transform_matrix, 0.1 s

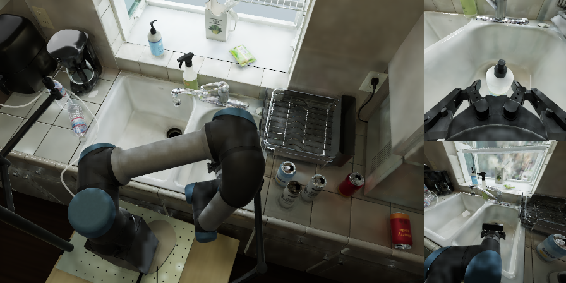R 458 -254 -42, 73 23 -64, 30 -95 0, 75. Camera -156 -377 1210, 48 14 -86, 26 -97 0
matrix: 0.613 0.304 0.729 0.458 0.196 -0.953 0.232 -0.254 0.765 0.001 -0.644 -0.042; gripper: 0.075

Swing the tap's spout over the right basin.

matrix: 0.620 0.304 0.723 0.433 0.200 -0.953 0.229 -0.262 0.759 0.002 -0.651 -0.019; gripper: 0.085
